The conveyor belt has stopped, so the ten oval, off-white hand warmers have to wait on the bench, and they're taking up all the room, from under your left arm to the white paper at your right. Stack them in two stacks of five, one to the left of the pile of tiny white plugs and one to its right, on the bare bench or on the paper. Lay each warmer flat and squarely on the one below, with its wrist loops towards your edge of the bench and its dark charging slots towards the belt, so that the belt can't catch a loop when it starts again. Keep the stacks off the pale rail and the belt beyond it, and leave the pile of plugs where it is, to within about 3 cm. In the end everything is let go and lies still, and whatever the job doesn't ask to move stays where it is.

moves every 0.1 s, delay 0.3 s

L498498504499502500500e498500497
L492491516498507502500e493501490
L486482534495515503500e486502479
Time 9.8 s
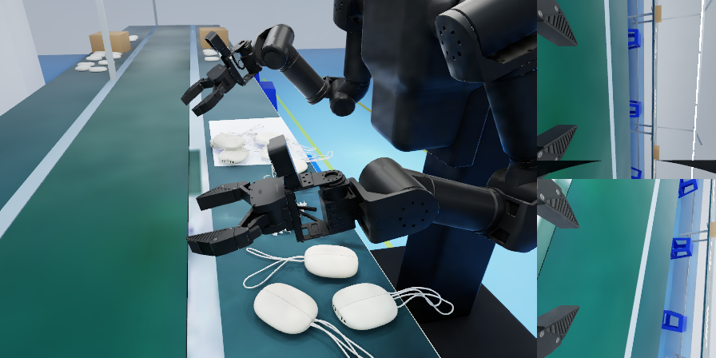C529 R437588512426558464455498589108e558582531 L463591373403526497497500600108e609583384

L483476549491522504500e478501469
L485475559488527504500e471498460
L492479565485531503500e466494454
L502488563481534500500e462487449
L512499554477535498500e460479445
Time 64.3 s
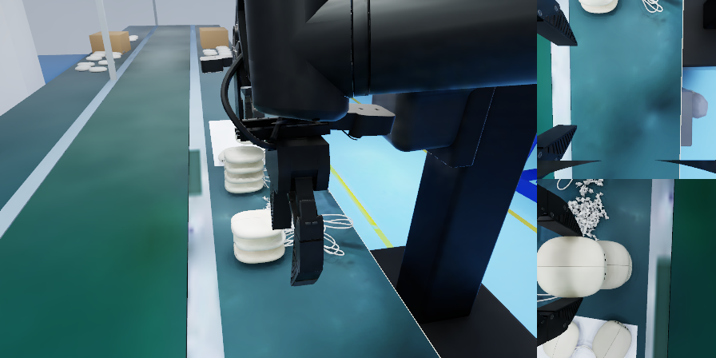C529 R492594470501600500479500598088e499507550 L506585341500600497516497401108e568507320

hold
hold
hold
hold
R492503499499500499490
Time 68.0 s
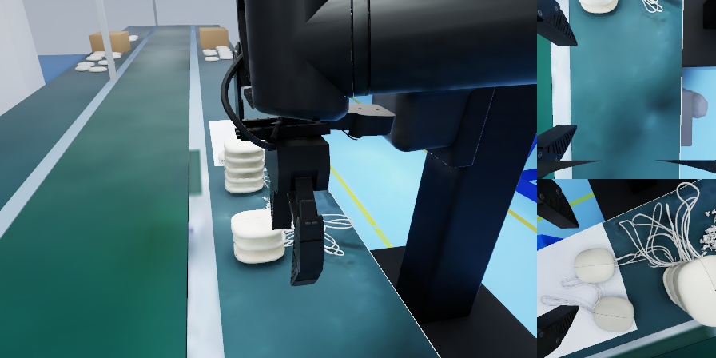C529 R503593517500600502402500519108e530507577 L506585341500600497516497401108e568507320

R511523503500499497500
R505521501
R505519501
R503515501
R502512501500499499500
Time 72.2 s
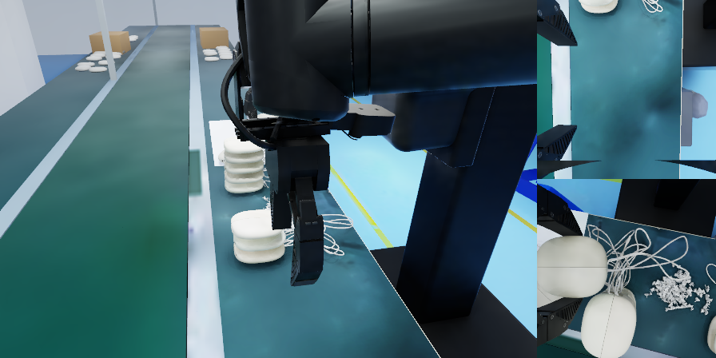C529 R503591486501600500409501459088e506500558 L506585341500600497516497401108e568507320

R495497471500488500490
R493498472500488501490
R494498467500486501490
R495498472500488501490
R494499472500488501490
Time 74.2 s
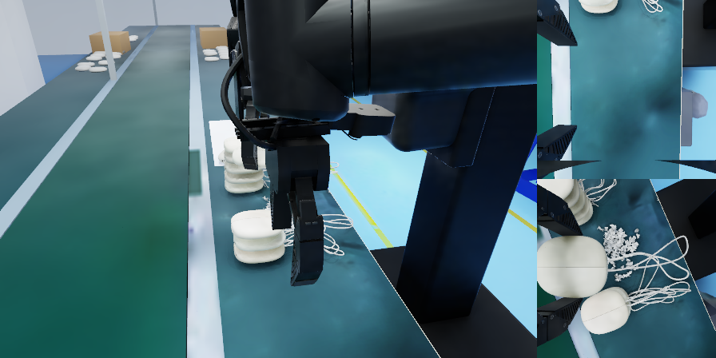C529 R494589424500600500480500402088e489491506 L506585341500600497516497401108e568507320

R495508469500487501490e500527475
R499509469499488499490
R498512477499492499490
R497514485500495500490
R498514490500496500490e501522490
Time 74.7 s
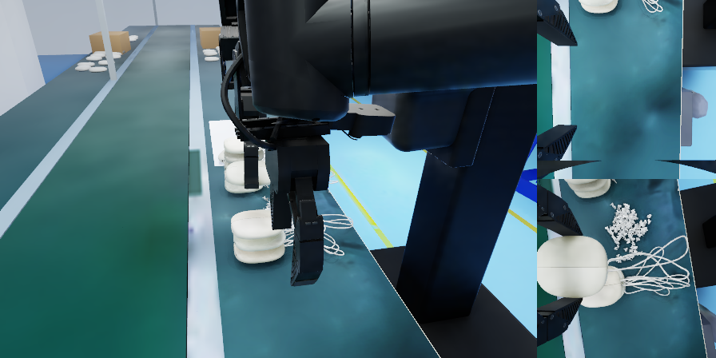C529 R492592407500600500506500400088e490500493 L506585341500600497516497401108e568507320

R498511492500496500490e501523494
R501509492
R500506493500498500490
R499505494
R499505495500498500490e501515497
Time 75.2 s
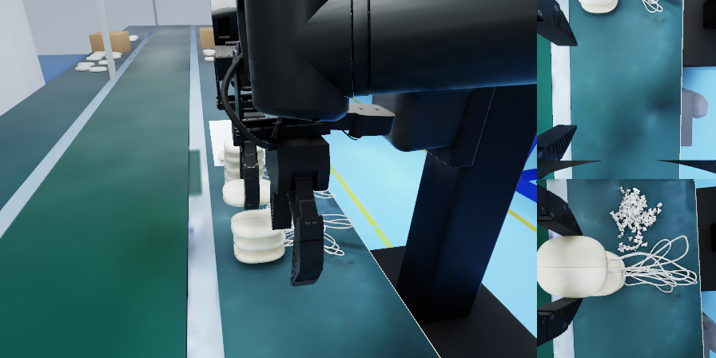C529 R491598402500600500513500401088e490508487 L506585341500600497516497401108e568507320

R499506496500497500490e501518498
R501506494
R500502496
R502500498
hold
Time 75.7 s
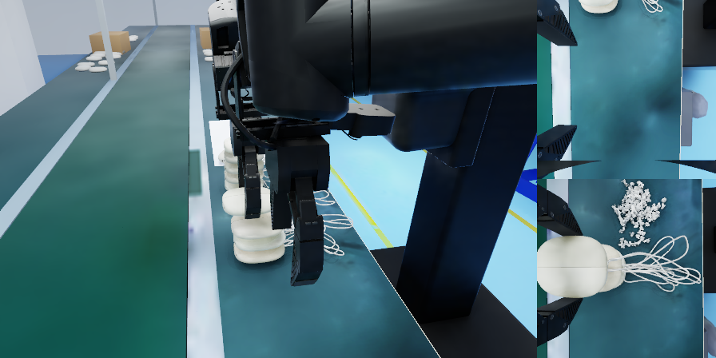C529 R490601399500600501517501401088e491514484 L506585341500600497516497401108e568507320

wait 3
R506503502499499501490
R513508503
R512511504499500500490
R507511503e500515506
R502508502e501515504
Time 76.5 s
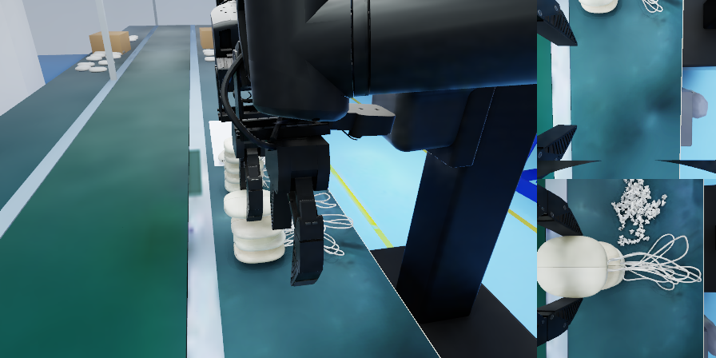C529 R492602399499600499517499401088e491517485 L506585341500600497516497401108e568507320

R504506499
R501503499499500500520
R499502499500500500520
R500501500500500500517
R501501500500500500508e501506501
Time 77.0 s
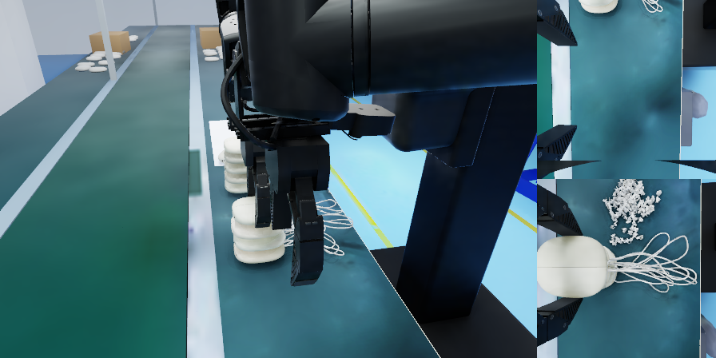C529 R495606400499600498517499401089e491521487 L506585341500600497516497401108e568507320

R500491505500498500500e498502507
R499481510500498499500
R494470522500494500500
R492465533500491500500
R489474536500491501500
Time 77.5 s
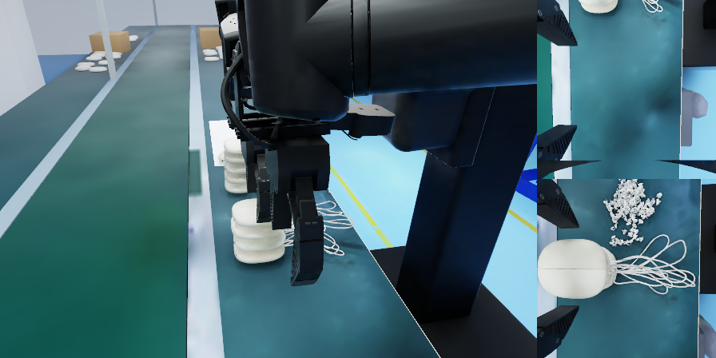C529 R495604401500600499519499402108e491522489 L506585341500600497516497401108e568507320

R490486535500491501500
R492492535500491501500
R491495535500491501500
R491497536500491501500
R491499536500491501500
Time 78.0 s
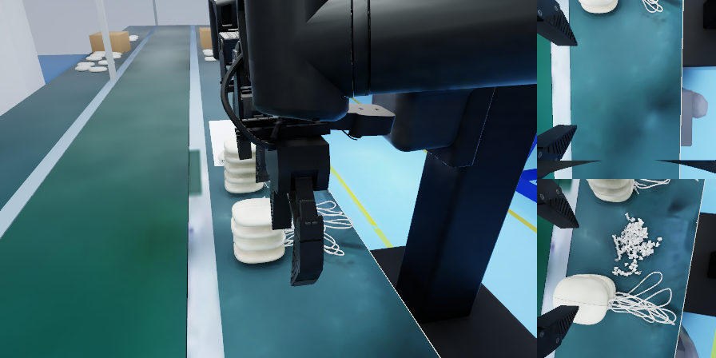C529 R492593417500600498534498406108e488515503 L506585341500600497516497401108e568507320

R491499535501491501500
R492499536501491500500
R491499536500491501500
R490500536500492501500
R492500536501491501500
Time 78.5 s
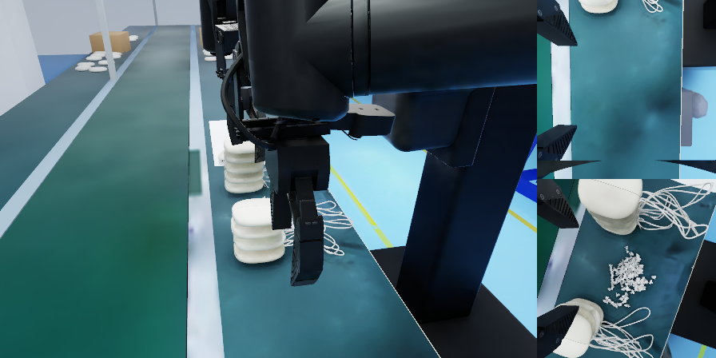C529 R489591435501600499550498413108e488513518 L506585341500600497516497401108e568507320

R491500535501491501500
R491500535500491501500
R491500536500492501500
R491500536500492501500
R491499535500491501500
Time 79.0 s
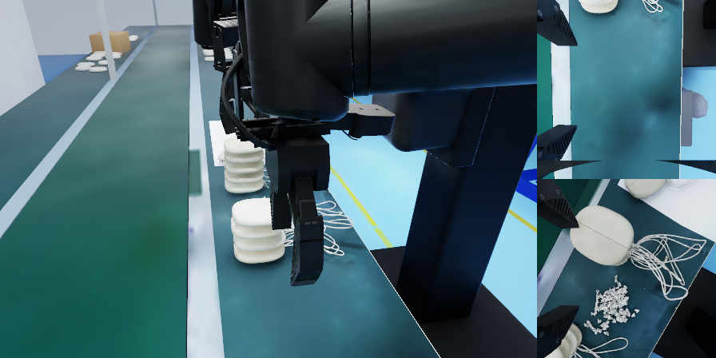C529 R486591453501600499564499423108e490512530 L506585341500600497516497401108e568507320

R491499535500491501500
R490500535500492501500
R491500535501492500500
R492501536501491500500
R491501535500491501500
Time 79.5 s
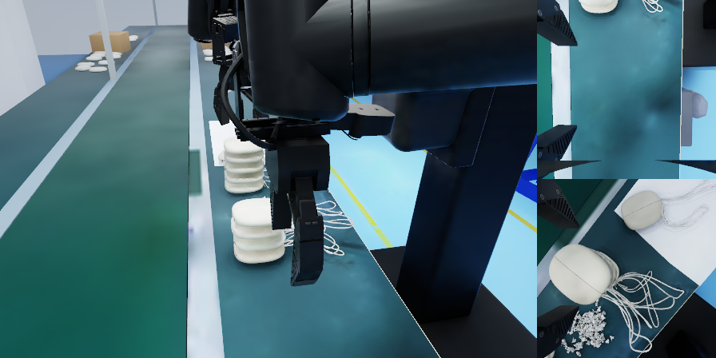C529 R483591472500600499576499435108e494512541 L506585341500600497516497401108e568507320

R491502535500492501500
R492503535500492501500
R492503534500492501500
R488503538501490502500e515465521
R487507543501489502500e519478524
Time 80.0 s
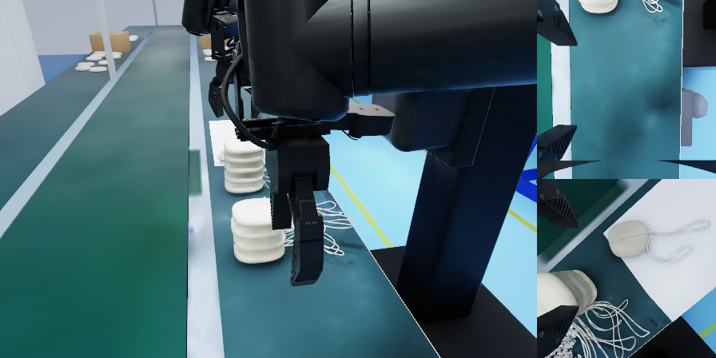C529 R480592489501600499586499449108e498512549 L506585341500600497516497401108e568507320

R488510543501489502500e522492527
R491519536501490502500e520500524
R495528528500492501500e516503518
R500529520500495500500
R500517512
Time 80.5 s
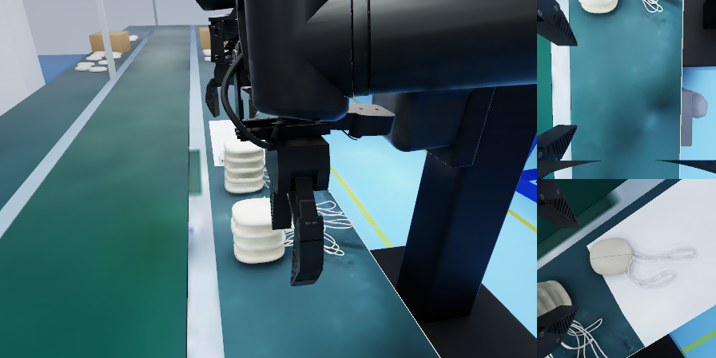C529 R475598507500600499593500463108e505504558 L506585341500600497516497401108e568507320

R500515506
R498518503501499500500
R499518504e497498497
R499514502e497496497
R497510504
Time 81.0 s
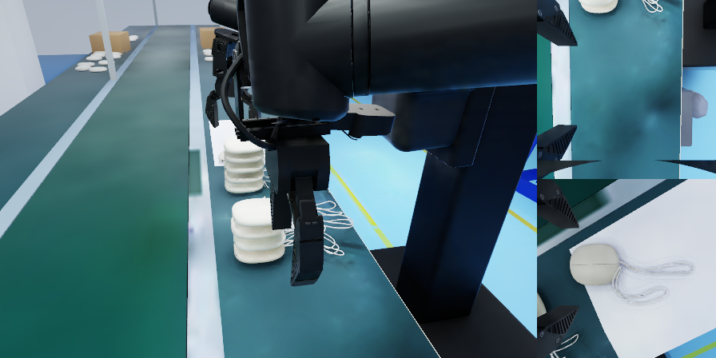C529 R475607512500600499595500467108e509506562 L506585341500600497516497401108e568507320

R497508502500499501500
R498508502
R499508502
R499508502
R498508502e498496497
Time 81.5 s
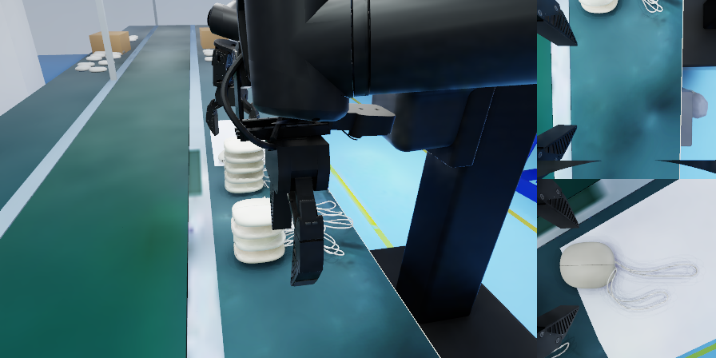C529 R475614513500600499595500469108e508506561 L506585341500600497516497401108e568507320

R499505501e498495497
R497500502
R497499501
R497500500
R497500500
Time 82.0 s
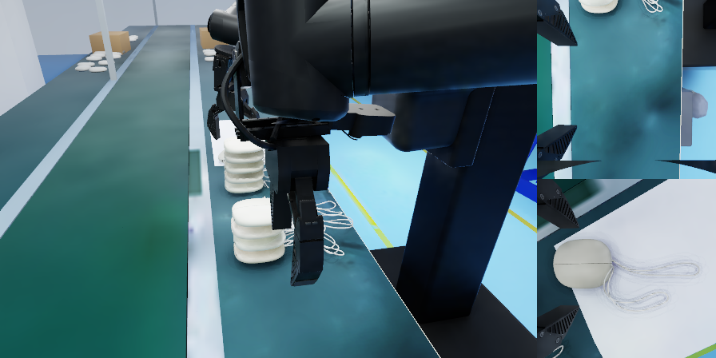C529 R475617513501600499595499468108e507506560 L506585341500600497516497401108e568507320

R497500500
R498500500
hold
hold
hold
R498509500
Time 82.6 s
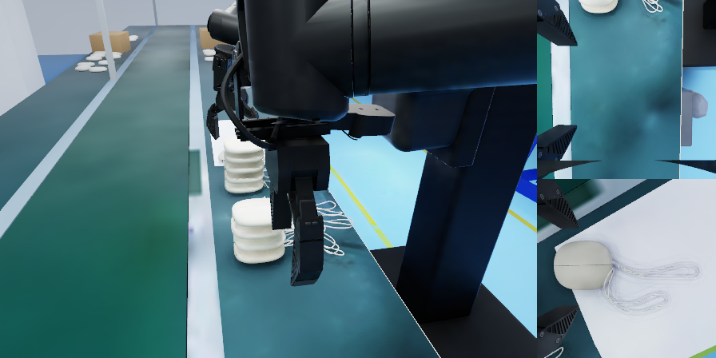C529 R475616513500600500595500469108e507506560 L506585341500600497516497401108e568507320

R497518501500499500500
R501523502501499500493
R504524502501500499493
R504519501500500499494
R502513502
R502507501500500499472
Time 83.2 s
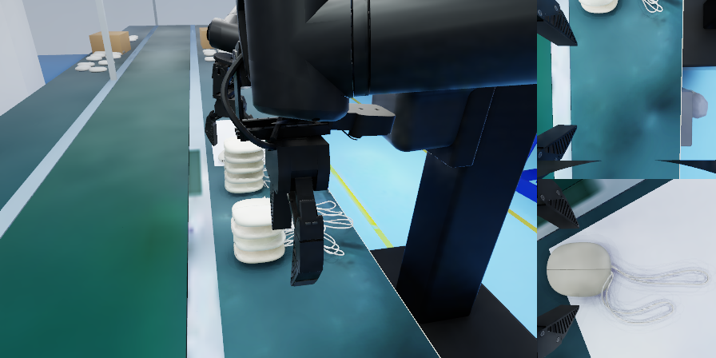C529 R473623513499600500595501470106e506508559 L506585341500600497516497401108e568507320

R502504501500500499473
R501502501500500500478
R501501501500500500486
R501490500500501500486
R501479498500501500486
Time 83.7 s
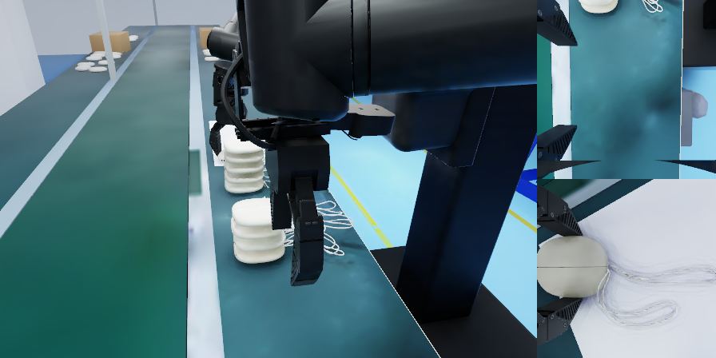C529 R474627513500600499595500470088e505510558 L506585341500600497516497401108e568507320

R499460492500502500490
R499448487500503501490
R497445478499504502490
R499448472499506501490
R499455464499508501490
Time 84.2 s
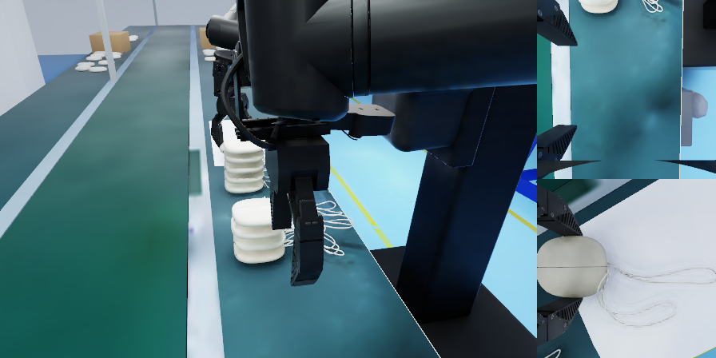C529 R475617512501600501594499467088e505506558 L506585341500600497516497401108e568507320

R500459460500510502490e486467472
R501469463500509501490e489464471
R498476470501508501490
R501481472501509501490
R500489483500505501490
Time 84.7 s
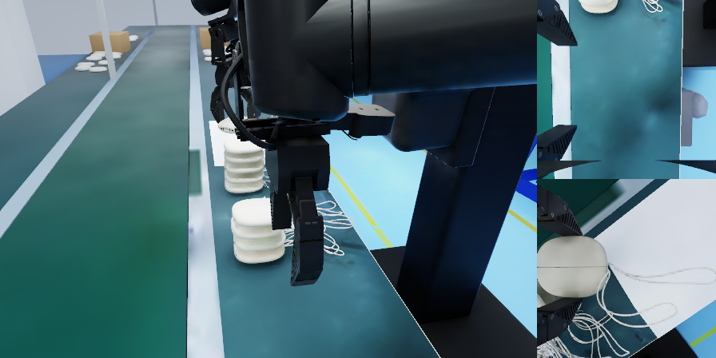C529 R478595495501600499589499454088e501495550 L506585341500600497516497401108e568507320

R500492482500505501490
R503491473500508500490
R504489466501508500490
R501493481501505501490
R502496480500505501490
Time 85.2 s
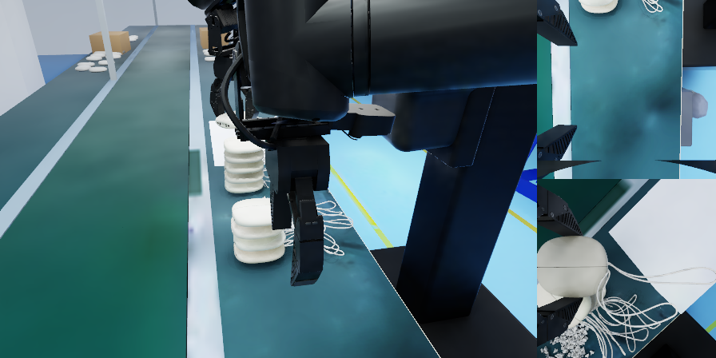C529 R479588482500600499582499442088e498485540 L506585341500600497516497401108e568507320

R504496472500508500490
R505495465500509500490
R501497480500505500490
R502499480501505500490
R504499471501508500490
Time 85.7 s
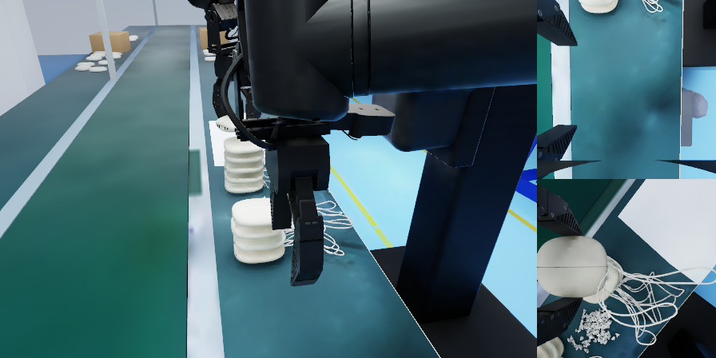C529 R481585465500600499572500430088e496479528 L506585341500600497516497401108e568507320

R506498464500509500490e496500476
R502498479500505501490e497502489
R504500478499505500490
R505500470500508500490
R507500464500509500490
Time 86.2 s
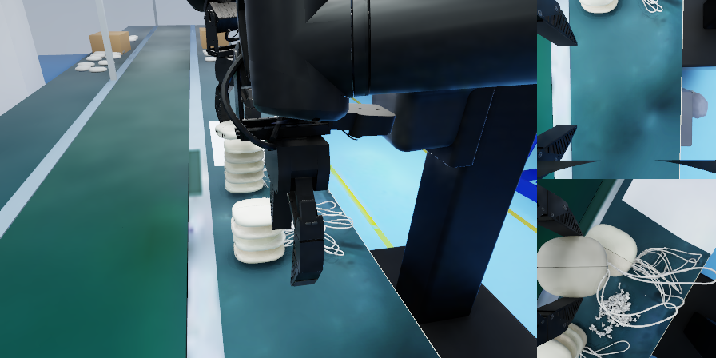C529 R482584454499600500564501423088e495477518 L506585341500600497516497401108e568507320

R504500478500505500490
R504500478500505500490e495510490
R504500469500508500490e494514486
R510500461499509498490
R506500477499505499490
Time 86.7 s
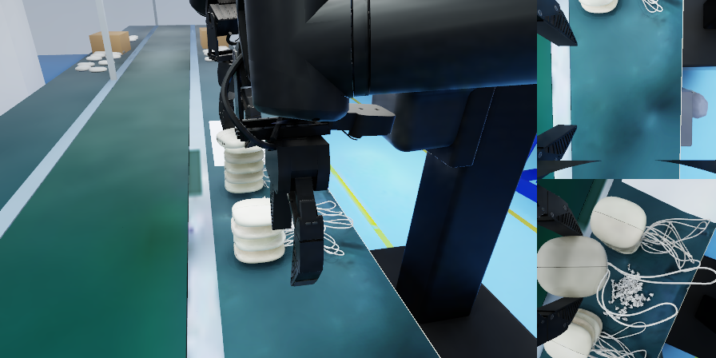C529 R484584441499600500553501415088e494478509 L506585341500600497516497401108e568507320

R504500478499505500490
R504501470500508500490e495517485
R508501463500508500490e494523480
R508501475499505498490
R507503476499505499490
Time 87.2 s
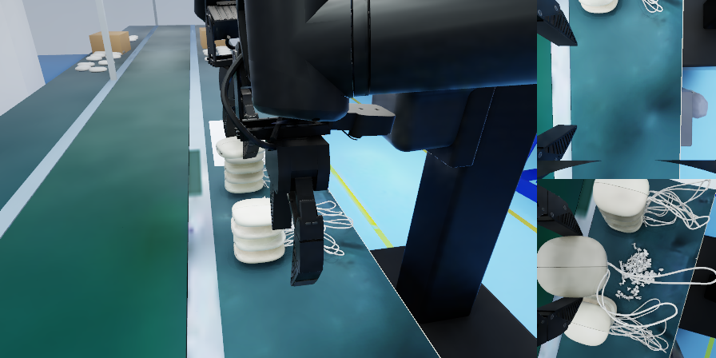C529 R485584425498600501540502408088e492483501 L506585341500600497516497401108e568507320

R504506470499508500490
R508507467500508499490e498525479
R505504478500505499490e496526489
R507508481499504498490
R504510484499504500490
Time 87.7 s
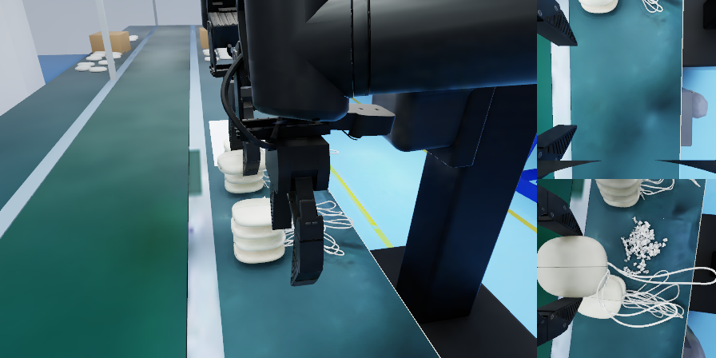C529 R488586412499600501529501404088e492490492 L506585341500600497516497401108e568507320

R505510486500503500490e499520492
R503508489500502500490e498522495
R505507489499502498490
R503505492499502499490
R501504493
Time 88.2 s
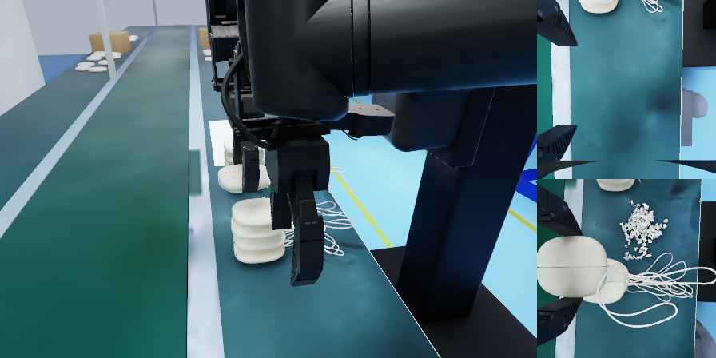C529 R489590404498600501522501402088e491499487 L506585341500600497516497401108e568507320

R502504493500501500490e500515497
R502504493500502500490e500518498
R505504492
R502502495
R501500498
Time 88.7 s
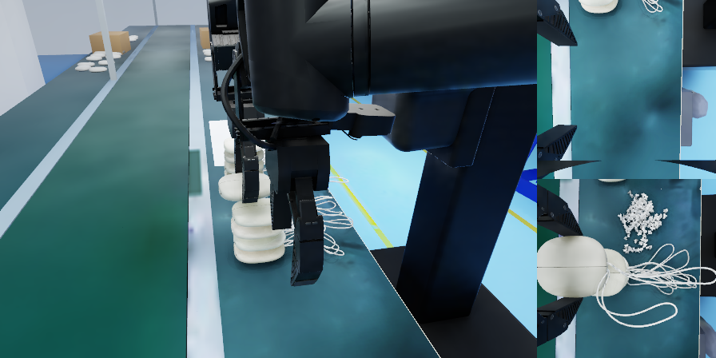C529 R490594400499600501518501402088e491505485 L506585341500600497516497401108e568507320

hold
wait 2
R508502501498501500490
R515506502497501500490
R513509503
R507511502499500500490e498516507
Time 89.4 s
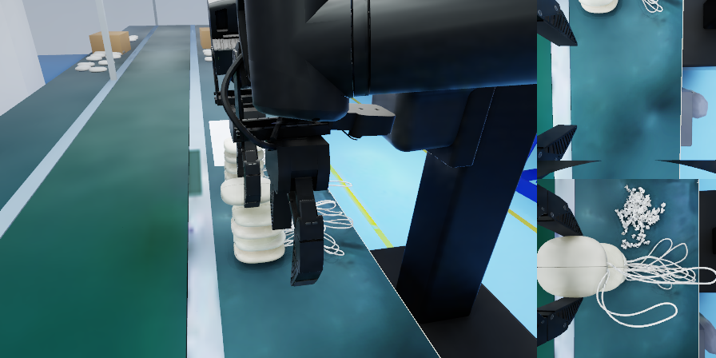C529 R491594399499600499516499401088e491509485 L506585341500600497516497401108e568507320

R502509501e498518507
R504506500
R502502500499500499520
R500501500499500499520
R500501500500500500517
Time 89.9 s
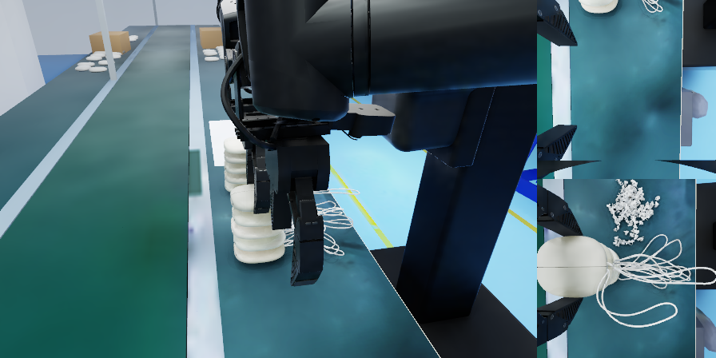C529 R495598400499600497516497401088e490513487 L506585341500600497516497401108e568507320

R500501500500500500508e500506501
R500492500e500504503
R501484500
R500470499
R499461500
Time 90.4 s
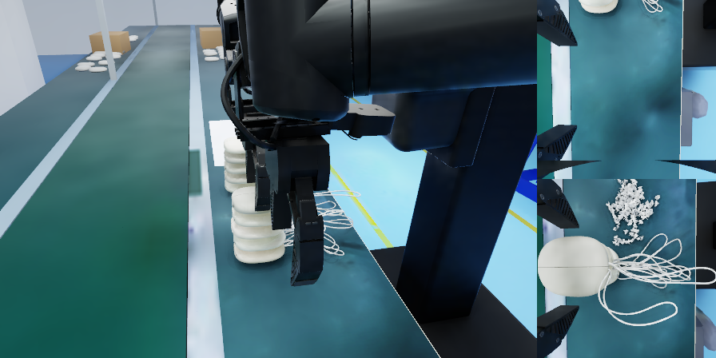C529 R495598400499600497516497401108e490514488 L506585341500600497516497401108e568507320

R497456499
R498456499
R498473499
R498491499
hold
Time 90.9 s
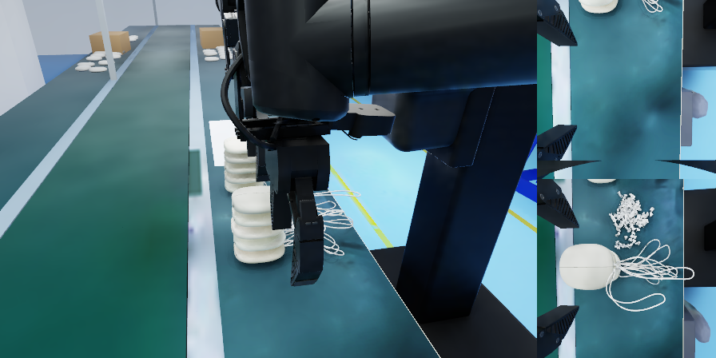C529 R495582400500600497516497401108e490509490 L506585341500600497516497401108e568507320

hold
hold
hold
hold
hold
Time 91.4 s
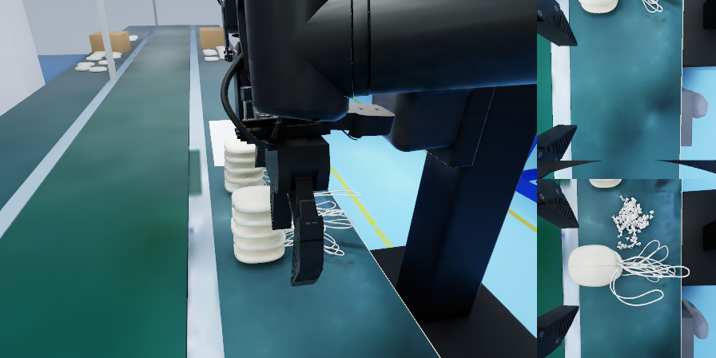C529 R495578400500600496516496401108e490506490 L506585341500600497516497401108e568507320

hold
hold
hold
hold
hold
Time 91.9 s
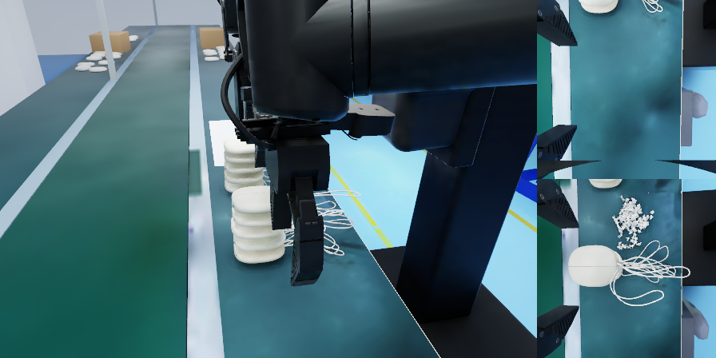C529 R495578400500600496516496401108e490506490 L506585341500600497516497401108e568507320

hold
hold
hold
hold
hold
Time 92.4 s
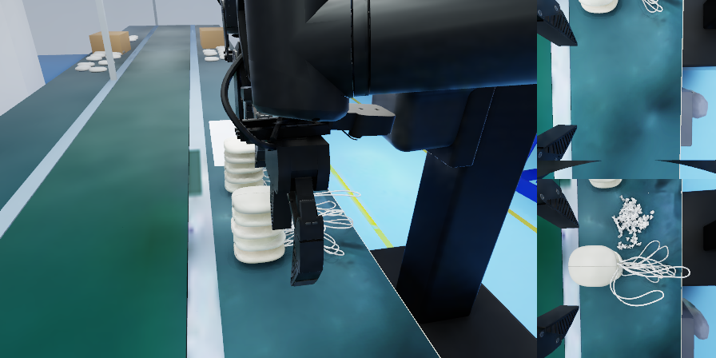C529 R495578400500600496516496401108e490506490 L506585341500600497516497401108e568507320

done
